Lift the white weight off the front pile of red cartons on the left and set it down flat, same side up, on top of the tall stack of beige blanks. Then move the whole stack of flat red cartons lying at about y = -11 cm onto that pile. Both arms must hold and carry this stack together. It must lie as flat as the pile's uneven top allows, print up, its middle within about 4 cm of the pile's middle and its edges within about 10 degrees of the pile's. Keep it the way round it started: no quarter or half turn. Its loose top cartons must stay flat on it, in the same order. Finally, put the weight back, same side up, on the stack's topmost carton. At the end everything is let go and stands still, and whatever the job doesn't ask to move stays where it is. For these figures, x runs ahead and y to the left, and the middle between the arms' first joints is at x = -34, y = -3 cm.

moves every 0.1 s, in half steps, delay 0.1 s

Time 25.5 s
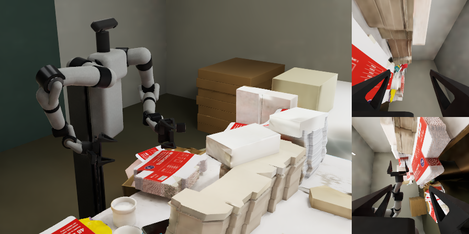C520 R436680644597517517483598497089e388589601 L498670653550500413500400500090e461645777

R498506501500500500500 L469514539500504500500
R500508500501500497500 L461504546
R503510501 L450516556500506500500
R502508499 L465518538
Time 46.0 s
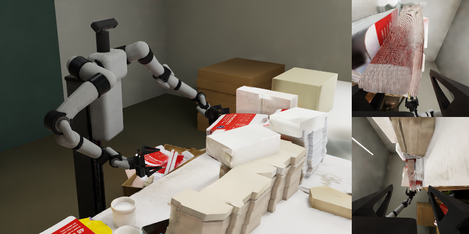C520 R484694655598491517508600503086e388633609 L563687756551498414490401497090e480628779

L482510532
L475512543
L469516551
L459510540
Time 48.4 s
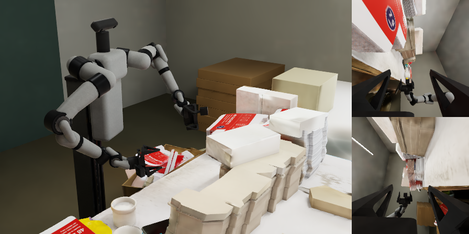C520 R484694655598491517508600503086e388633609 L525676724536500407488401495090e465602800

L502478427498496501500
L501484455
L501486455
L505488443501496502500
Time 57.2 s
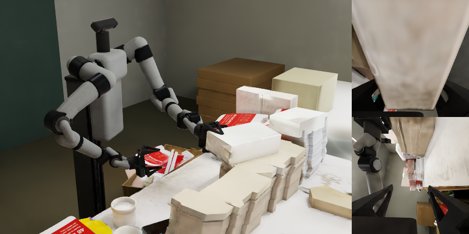C520 R484694655598491517508600503086e388633609 L544653602556507417506400496077e482639719

L499434485490502489490
L498434484490502489490
L498434484492502488490
L500434483492502488490
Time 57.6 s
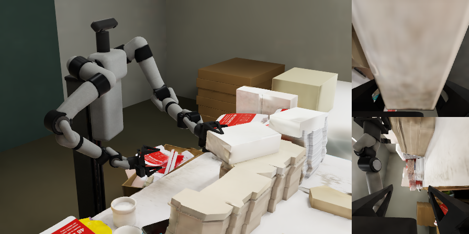C520 R484694655598491517508600503086e388633609 L544652602556507417507400496077e483639719

L498438484490502489490
L496442482490502489490
L495450485490502491490
L497464491495502493490
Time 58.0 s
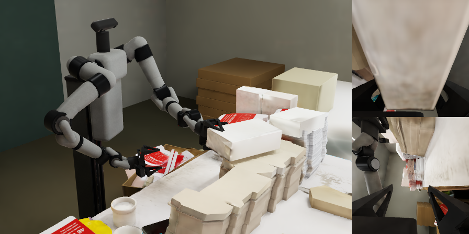C520 R484694655598491517508600503086e388633609 L544647600556502417503400499077e483638719

L499484496
hold
L501510504
L501510504
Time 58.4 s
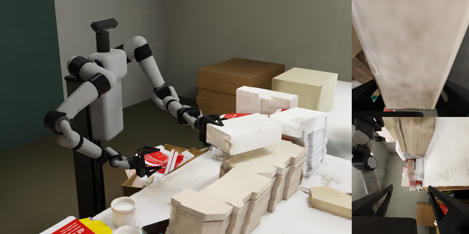C520 R484694655598491517508600503086e388633609 L544644599555500417501400501077e483638719

L498508513500496500490
L496508525
L485506548502490499490
L475502562504486499490
L479504543502492499490
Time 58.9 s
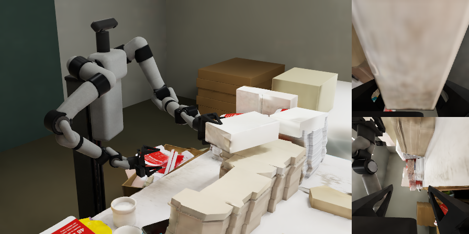C520 R484694655598491517508600503086e388633609 L543644606560500420500400501077e483640724

L484510546502492499490e505502545
L482510562504488499490e505500556
L479502573503486497490
L498496547503490497490
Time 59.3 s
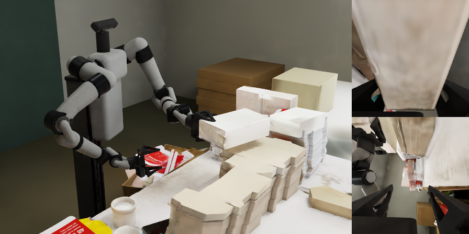C520 R484694655598491517508600503086e388633609 L538644618567500425500400500077e482643734

L494502549503490497490
L481508560504488499490
L478506576503484497490e503490556
L495512551504488499490e513478538
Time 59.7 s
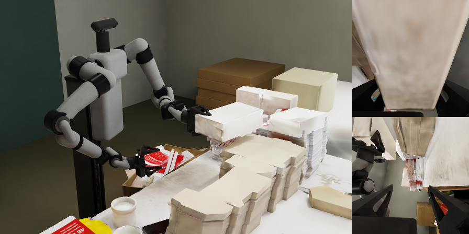C520 R484694655598491517508600503086e388633609 L534642629573499431499400501077e481644742

L502512552505490496490
L500502566504486492490
L498496577503484490490
L509512580504484492490e498486554
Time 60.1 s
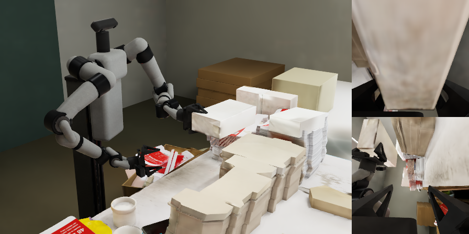C520 R484694655598491517508600503086e388633609 L532642640578498437497400500077e481641750

L514530580505486496490e495484557
L517536579508488497490
L524528581504486494490
L528526579501488491490
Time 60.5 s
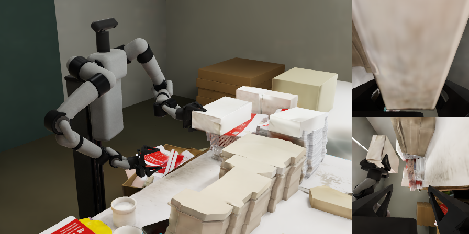C520 R484694655598491517508600503086e388633609 L533647653582498442497400499077e479639760

L533530582504486492490
L525526559507490495490
L520528557505492496490
L523522566502492493490
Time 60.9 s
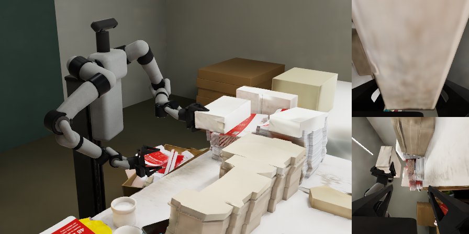C520 R484694655598491517508600503086e388633609 L536651663584496447495400499077e476639767

L533526582503486490490
L528526562506488494490
L521530558507492495490
L520530563504492494490
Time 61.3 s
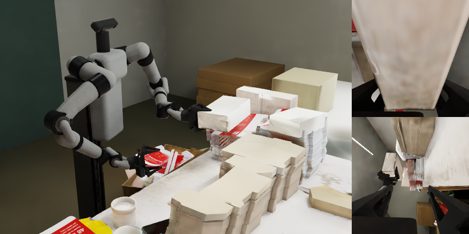C520 R484694655598491517508600503086e388633609 L540654673587494451492400499077e472639773

L527530575506488494490
L529546577506488494490
L521556565506490494490e464518523
L513546544507494495490e469518513
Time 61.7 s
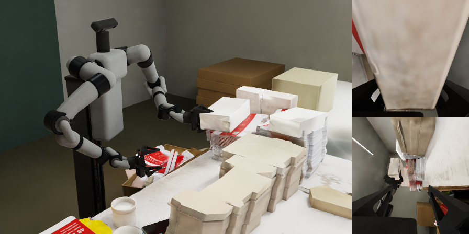C520 R484694655598491517508600503086e388633609 L544659683589491455490401500077e468640777

L506552530508496499490
L507546519506498498490
L509540520505498496490
L510530522506496498490
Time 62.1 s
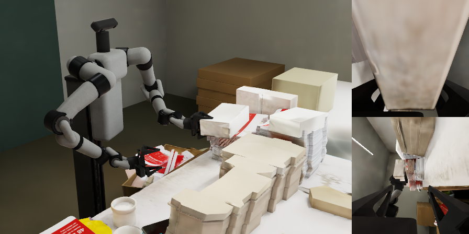C520 R484694655598491517508600503086e388633609 L544669685589492456491400500077e464644777

L509526520506496498490e481516500
L510524518e480518498
L506526517506498500490
L503530516507498502490
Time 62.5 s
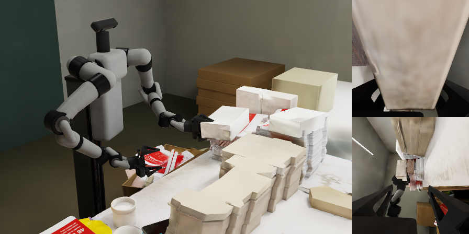C520 R484694655598491517508600503086e388633609 L544671686590491457491400501077e462647776

L503528516506498500490
L506530517506498500490
L504534518507498502490
L502532518508498504490e482510502
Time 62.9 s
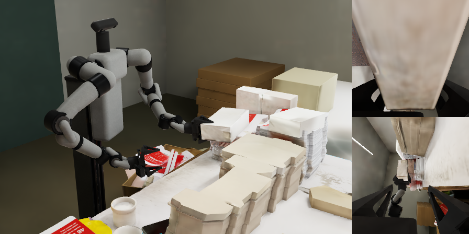C520 R484694655598491517508600503086e388633609 L545673686590491457490401501077e461648776

L500532517508498504514e482510504
L498532518506498506514
L497530516506498506513
L495538517507498508500
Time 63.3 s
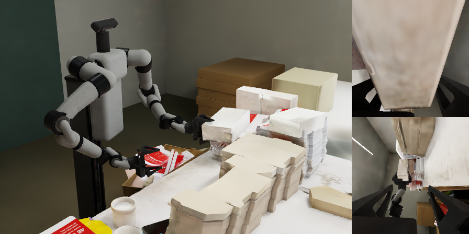C520 R484694655598491517508600503086e388633609 L545672686589488457488401502091e460649775

L495540517508498510500
L495538517507498508500
L496534514507498508500
L498530513506498506500
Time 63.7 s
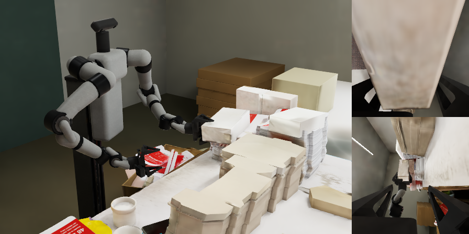C520 R484694655598491517508600503086e388633609 L545673686590489457489401500091e459649775

L497526510505498507500
L496522506502500506500
L492522503502500506500
L494518500
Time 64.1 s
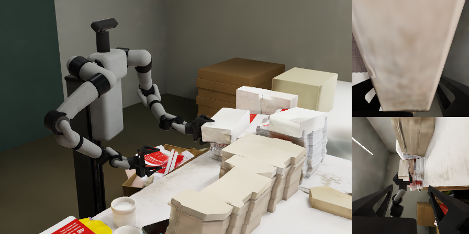C520 R484694655598491517508600503086e388633609 L546673687590490457489401500091e459649775

L494514500
L494512500
L496508499
L497508499
L497506499
L497506499
L497504499
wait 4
L496504501
L494508502
L480512509
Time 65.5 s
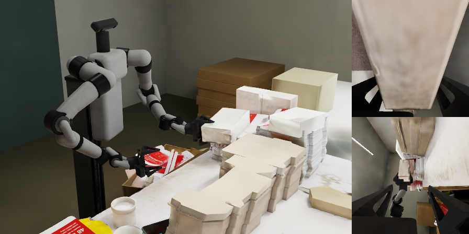C520 R484694655598491517508600503086e388633609 L545675687590491457490400499091e458649776

L469516515
L451514524
L438510528
L454508520
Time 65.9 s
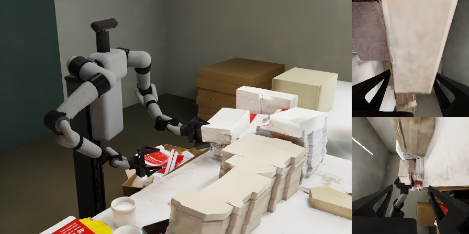C520 R484694655598491517508600503086e388633609 L538678691590491458490400500091e455649779

L455504522
L446496528
L447498523
L453472523
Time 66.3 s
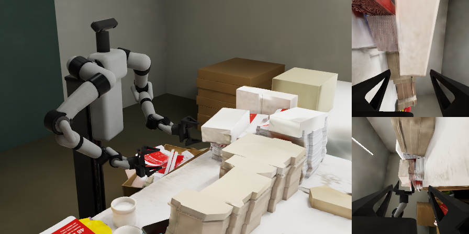C520 R484694655598491517508600503086e388633609 L528679695590493457492400499091e450646785

L450444526
L462442518
L479460512
L496474506
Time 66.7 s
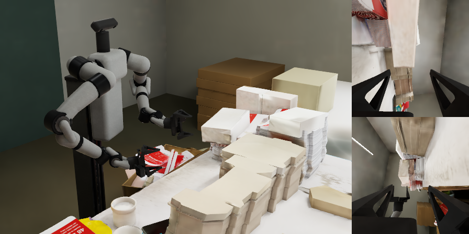C520 R484694655598491517508600503086e388633609 L519671699590492457491400499091e448640791

L498486501
L500494500
L500494500
L502494499
L502496499
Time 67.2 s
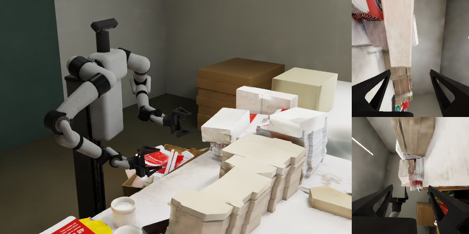C520 R484694655598491517508600503086e388633609 L519669700590492457490400499091e449639792

hold
L502496499
hold
hold
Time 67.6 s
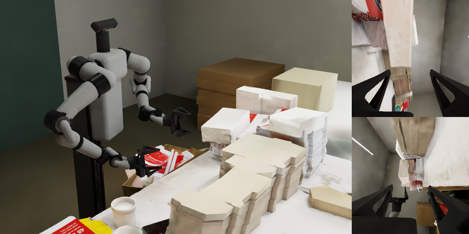C520 R484694655598491517508600503086e388633609 L519669699590492457490400499091e449639792

hold
hold
hold
hold
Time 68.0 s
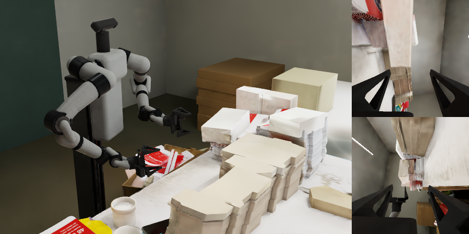C520 R484694655598491517508600503086e388633609 L519669700590492457490400499091e449639792

hold
hold
hold
hold
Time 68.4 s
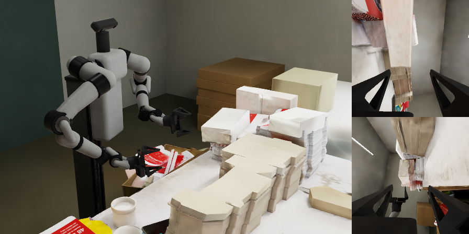C520 R484694655598491517508600503086e388633609 L519669700590492457490400499091e449639792

done
